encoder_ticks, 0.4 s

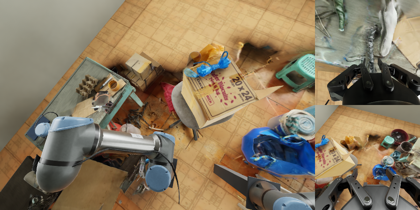R joints -73 -55 -113 -76 81 15, 379 -349 527, 47 -3 -88, -2 -100 2, 87. L joints 4 -132 -97 -40 90 7, 91 927 36, 0 0 -100, 100 -6 0, 42. Camera 173 242 1047, 22 15 -96, 21 -97 -11
1217,1425,768,1185,2967,2217,87,2094,546,941,1589,3073,2123,42

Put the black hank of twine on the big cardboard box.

1217,1425,768,1185,2967,2217,87,2094,524,941,1610,3073,2123,42
